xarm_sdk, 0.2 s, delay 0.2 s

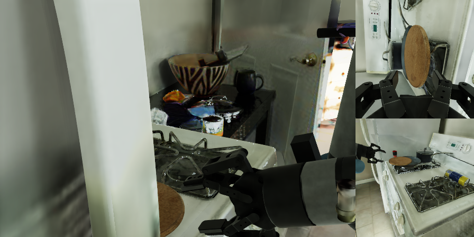R 348 312 140, 93 1 -38, -37 -9 -92, 58. Camera 131 792 467, 44 -83 -35, -88 -47 0
arm.set_servo_cartesian([347.9, 312.0, 139.7, -112.2, -4.4, -87.8])
arm.set_gripper_position(578)

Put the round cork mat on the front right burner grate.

arm.set_servo_cartesian([344.6, 312.2, 135.2, -110.5, -2.6, -88.8])
arm.set_gripper_position(575)
